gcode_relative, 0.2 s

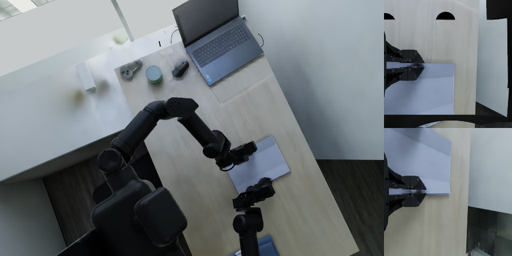R 507 -239 36, 70 -9 -71, -12 -99 0, 8. L 523 -44 37, 57 -8 -82, -13 -99 0, 9. Camera 254 87 1375, 6 9 -99, 83 -56 0

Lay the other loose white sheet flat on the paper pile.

T1 G91 G1 X-0.9 Y-1.0 Z-6.0 A0.0 B0.0 C0.0 S0.0
T2 G91 G1 X-0.3 Y1.4 Z-6.1 A0.0 B0.0 C0.0 S0.0
